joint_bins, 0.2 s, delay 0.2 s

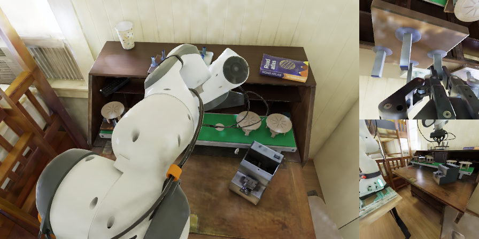R joints -67 14 40 -108 39 151 -66, 668 -321 335, 70 8 -71, -12 99 0, 13. Camera -18 -202 947, 64 -1 -77, -6 -100 -4

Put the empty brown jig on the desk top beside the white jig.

147 145 114 154 110 125 148 0
